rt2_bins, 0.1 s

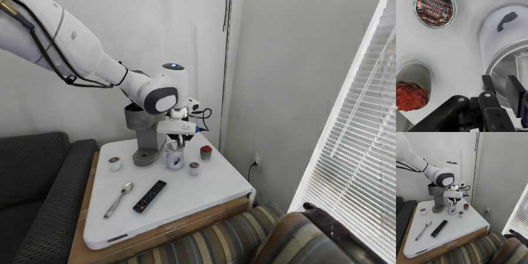R 824 23 128, 24 11 -96, -46 89 -1, 20. Camera 338 -370 500, 76 48 -45, 55 -83 3

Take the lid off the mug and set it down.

0 128 128 126 128 128 128 199
